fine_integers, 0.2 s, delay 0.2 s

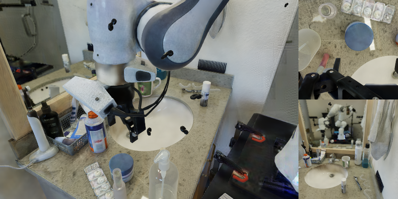R 415 307 159, 5 -3 -100, 100 -6 5, 88. Camera 97 570 502, 55 -66 -51, -77 -64 -1
41481,30715,15937,22545,21122,224,8800

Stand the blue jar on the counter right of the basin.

42019,32256,9940,22885,21559,-90,8800
